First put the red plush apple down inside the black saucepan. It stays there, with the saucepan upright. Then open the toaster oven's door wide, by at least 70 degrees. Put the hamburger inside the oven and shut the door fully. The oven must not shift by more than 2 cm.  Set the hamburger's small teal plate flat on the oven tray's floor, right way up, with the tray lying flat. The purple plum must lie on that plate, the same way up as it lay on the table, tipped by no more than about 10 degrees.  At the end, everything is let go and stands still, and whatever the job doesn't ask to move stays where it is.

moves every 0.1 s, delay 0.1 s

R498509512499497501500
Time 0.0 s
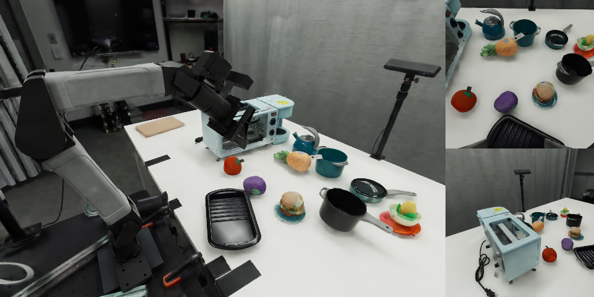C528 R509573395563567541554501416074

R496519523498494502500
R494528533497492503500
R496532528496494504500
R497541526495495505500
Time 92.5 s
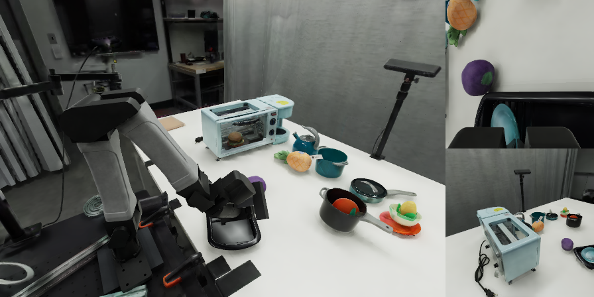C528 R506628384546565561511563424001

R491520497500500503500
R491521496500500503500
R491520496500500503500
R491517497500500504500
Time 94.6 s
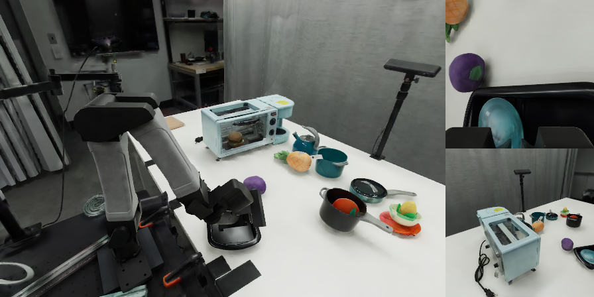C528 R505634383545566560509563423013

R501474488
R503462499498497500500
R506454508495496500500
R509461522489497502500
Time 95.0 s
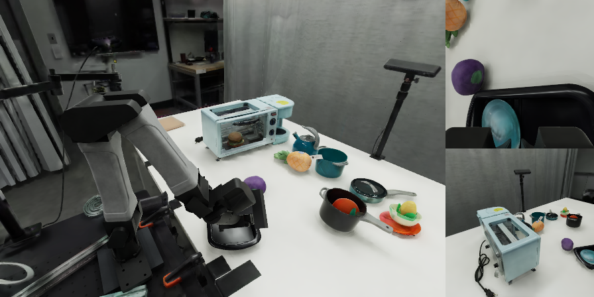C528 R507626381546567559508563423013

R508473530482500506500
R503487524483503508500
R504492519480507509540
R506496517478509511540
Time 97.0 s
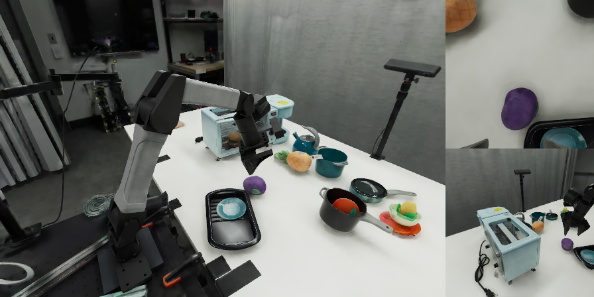C528 R522611419536593506500506400072

R496495498491501504500
R494496496492501503500
R493497493493501503500
R493497492495501503500
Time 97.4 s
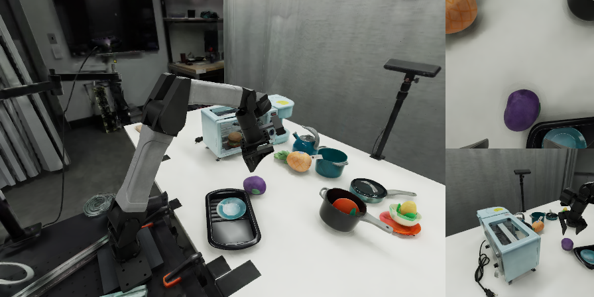C528 R522610421535594502500502400072

R494497493495500502500
R496497495496500502500
R496497496497500501500
R497498497
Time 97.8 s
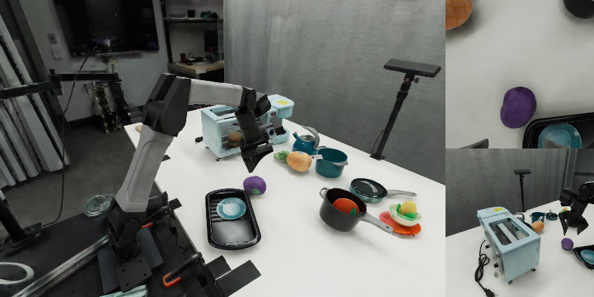C528 R522610419534594499499500400072

R497500498
hold
hold
hold
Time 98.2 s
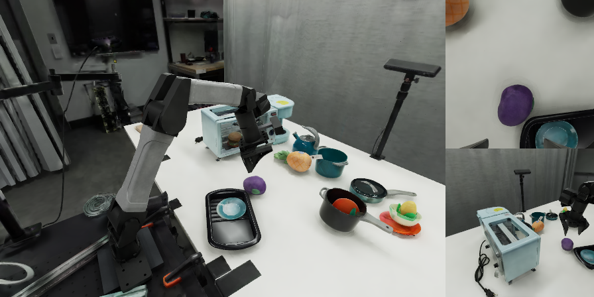C528 R521610419533594498499498400072

hold
R505510500500506500500
R509522498500513500500
R512531498500513500500
R514536498501510500500
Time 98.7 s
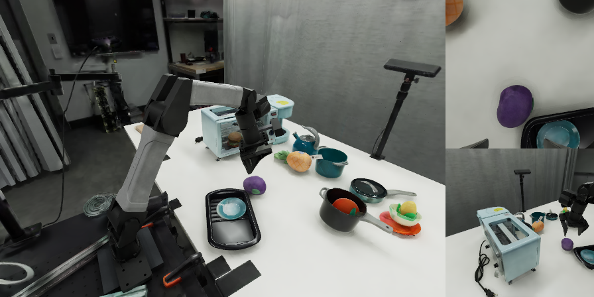C528 R521614419531595494492496400072

R513527500502506498500
R514525499502504498500
R515523499502503497500
R515522499502503497500
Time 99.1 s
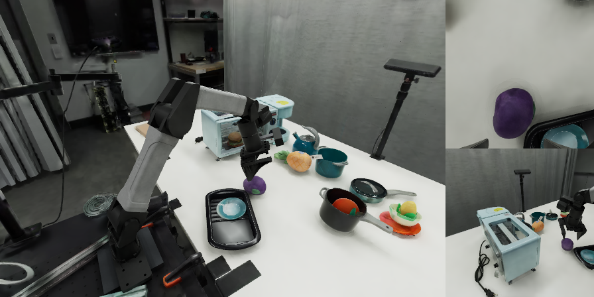C528 R522620419531595493489496401072

R512523498502502498500
R512521498502502498500
R511519498
R510515498
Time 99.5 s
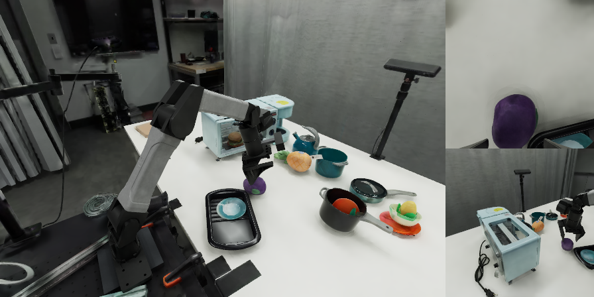C528 R524624419531595493488497401072

R509515498
R509516498
R509518497
R509519496
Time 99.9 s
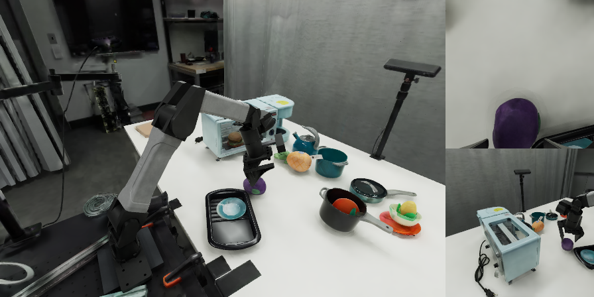C528 R525626419532594494488498401072

R508516496
R507513497
R506510497
R506509497
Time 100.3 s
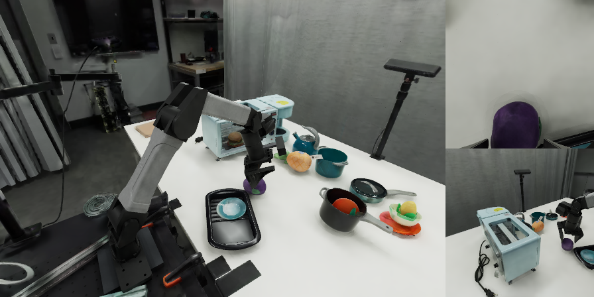C528 R525627419532595493487497401072

R505509497
R505509497
R504508497
R503505498
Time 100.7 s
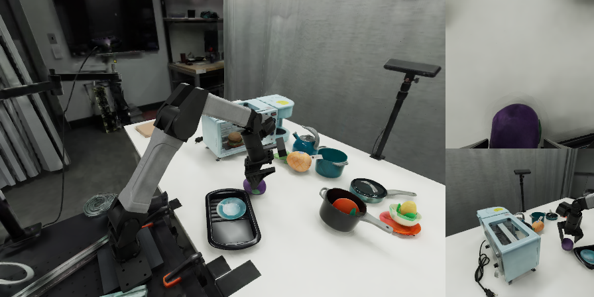C528 R526629418532594493486498401072

R502503500
hold
hold
hold
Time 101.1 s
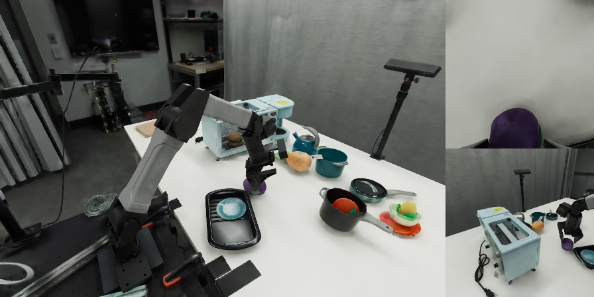C528 R527630418533594494486499401072

hold
hold
R499502500
R500504501
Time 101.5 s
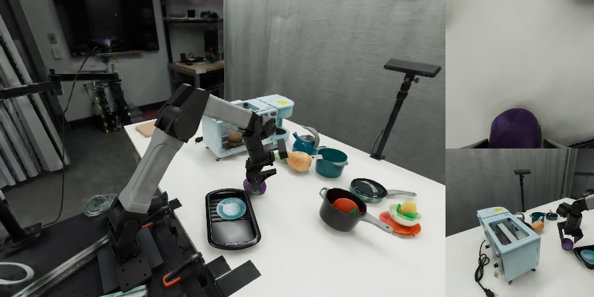C528 R527630418533594494487498401072

R500504501
R500503501
hold
hold
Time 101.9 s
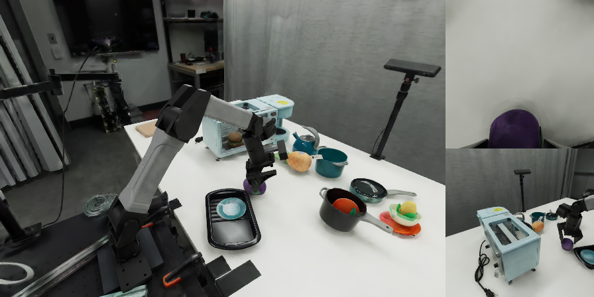C528 R527631418533594494487498401072

R500500501500500500494
R500500501500500500494
R500499501500500500488
R500499500500500500488
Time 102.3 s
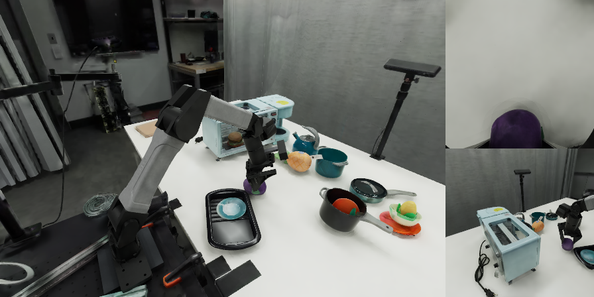C528 R527631418533594494487498401064

R500499500500500500488
R500499501500500500491
R500499501500500500494
R500499500500500500494
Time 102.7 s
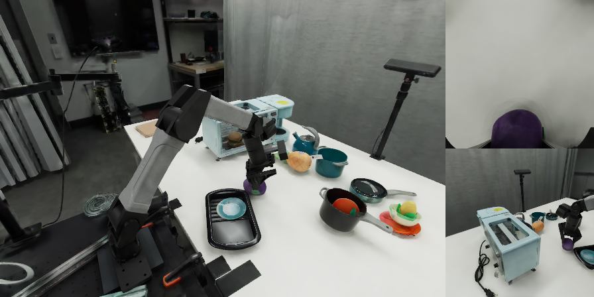C528 R527631418533594494487498401058

R500498500500500500504
hold
R499485501
R498472501
R497459499
R496450497
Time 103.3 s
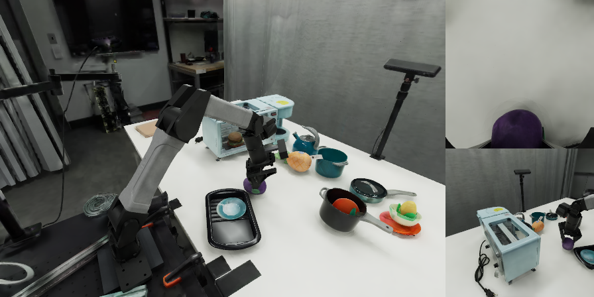C528 R528628419532594494487498401058

R483454485
R472459475
R466463469
R465471466
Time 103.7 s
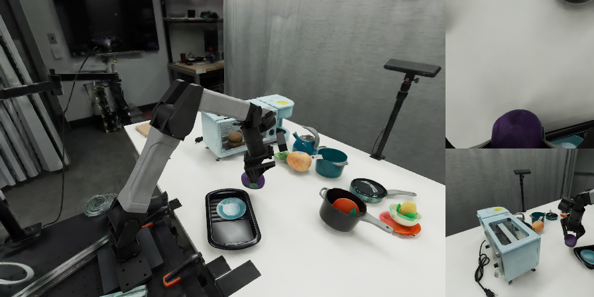C528 R522620414531595493487497401058

R468480468
R471486470
R484487483503500496500
R491487490505499494500
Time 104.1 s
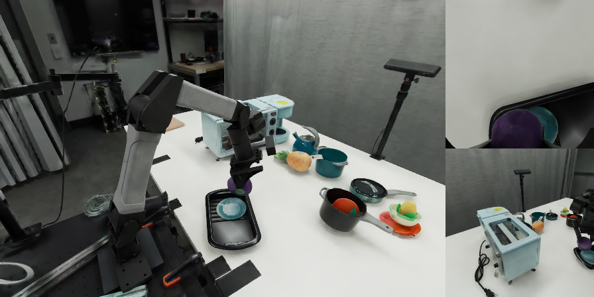C528 R510618402527596489486492401058

R494488493506499494500
R492490491505500494500
R493489492505500495500
R496489495505500494500
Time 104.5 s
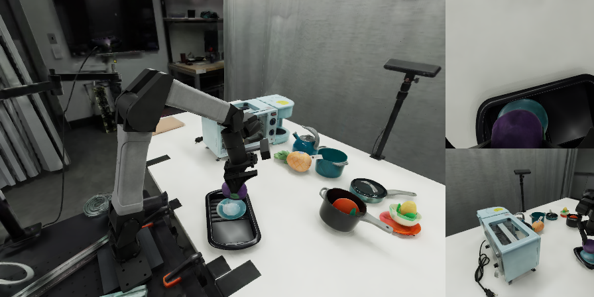C528 R507619398528595489486493401058

R498489497505500494500
R498489498505500495500
R498489498505499495500
R497489497505499495500
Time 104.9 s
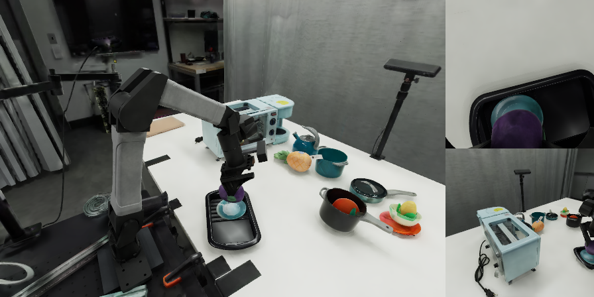C528 R505619396528595490486493401058

R497489497504500495500
R500489499504500495500
R502489501504500495500
R502489502505500495500
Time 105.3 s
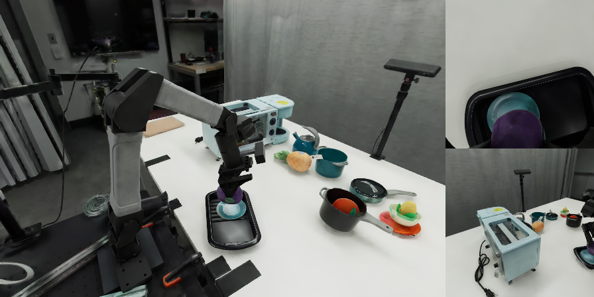C528 R504619395529595490487494401058

R502489502504500496500
R502488502504500496500
R502488502504500496500
R502490502504500496500
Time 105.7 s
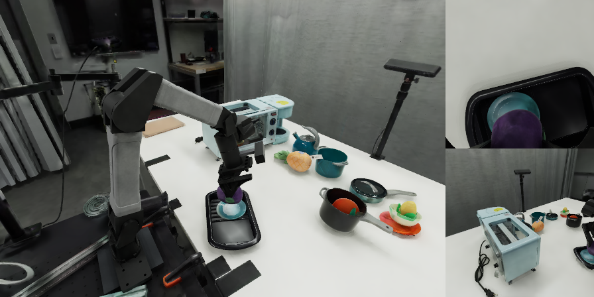C528 R504618395530595491486495401058

R502494501503500497500
hold
R500502500
R499502500
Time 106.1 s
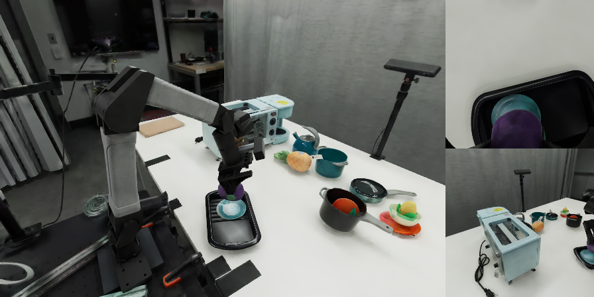C528 R505616395533594493486498401058

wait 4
R500510502
R501518503
R501518503
R502520504
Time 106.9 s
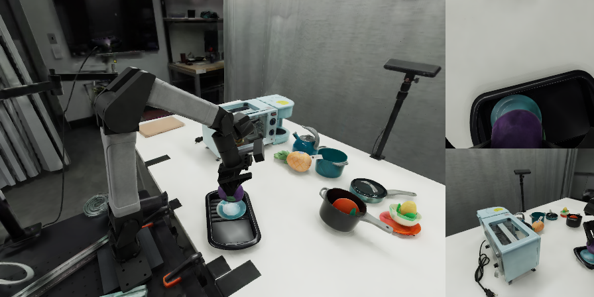C528 R504619395534594494486499401058

R503521504
R502522503
R500519502
R500516502
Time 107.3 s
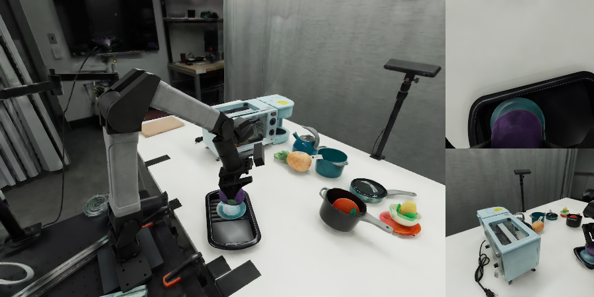C528 R505622396534594495486499401058

R501516501
R500517501
R499519500498500503500
R498519499498500503500
